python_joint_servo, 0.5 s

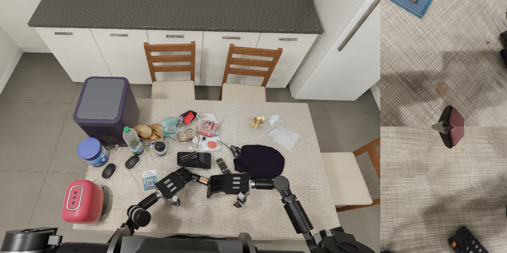R joints 120 -64 -122 -75 -78 -67 112, 302 -247 64, -77 50 -40, 62 42 -66, 112, tips -36 86 165, 53 205 223, 48 232 198, 57 247 162. L joints 82 92 122 78 129 20 52, 325 54 46, -32 -81 -50, -86 2 51, 115, tips -32 -93 163, 49 -213 208, 50 -236 179, 46 -258 151. Camera 79 -17 1371, 47 1 -88, 3 -100 0
right.servo_j([2.096, -1.119, -2.127, -1.316, -1.366, -1.177, 1.950])
right.gripper.move(0.112)
right.move_thumb(-0.036, 0.086, 0.165)
right.move_index(0.053, 0.205, 0.223)
right.move_middle(0.048, 0.232, 0.198)
right.move_ring(0.057, 0.247, 0.162)
left.servo_j([1.433, 1.613, 2.121, 1.368, 2.251, 0.353, 0.908])
left.gripper.move(0.115)
left.move_thumb(-0.032, -0.093, 0.163)
left.move_index(0.049, -0.213, 0.208)
left.move_middle(0.050, -0.236, 0.179)
left.move_ring(0.046, -0.258, 0.151)

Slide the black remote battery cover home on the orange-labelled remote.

left.servo_j([1.440, 1.662, 2.127, 1.328, 2.278, 0.333, 0.921])
left.gripper.move(0.114)
left.move_index(0.050, -0.213, 0.208)
left.move_middle(0.051, -0.235, 0.179)
